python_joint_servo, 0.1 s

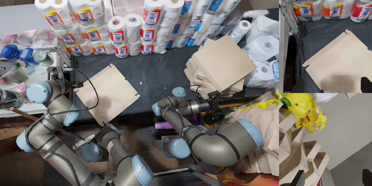R joints -63 -89 -136 -181 29 78, 262 -560 338, 11 -93 34, 79 29 54, 88. L joints -46 -54 -110 -85 72 41, 375 336 412, 47 0 -88, -2 -100 -1, 87. Camera 67 0 1205, 29 -4 -96, -4 -100 3
right.servo_j([-1.104, -1.550, -2.373, -3.161, 0.508, 1.354])
right.gripper.move(0.088)
left.servo_j([-0.807, -0.943, -1.926, -1.486, 1.263, 0.717])
left.gripper.move(0.087)

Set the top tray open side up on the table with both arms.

right.servo_j([-1.105, -1.669, -2.450, -3.426, 0.466, 1.393])
